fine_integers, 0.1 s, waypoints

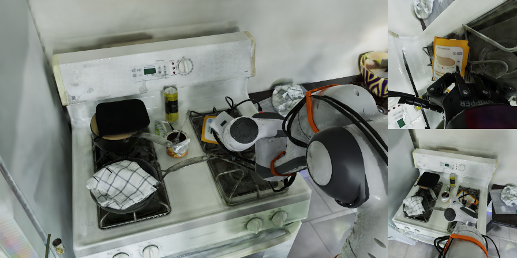R 623 -43 219, 60 -22 -77, -73 26 -64, 22. Camera -103 363 1039, 69 -25 -68, -33 -94 1
62271,-4339,21873,-15236,21563,-7818,2180

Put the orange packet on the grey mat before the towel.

61242,-4026,22178,-14891,21732,-7835,43
